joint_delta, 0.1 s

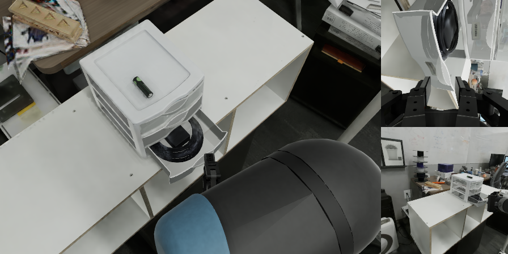R joints -191 -44 142 -254 -116 -79, 492 -71 57, 72 -59 -37, 28 -23 93, 32. Camera 316 141 785, 34 -30 -89, -65 -76 1

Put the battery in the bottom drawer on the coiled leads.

R498368540718508569501
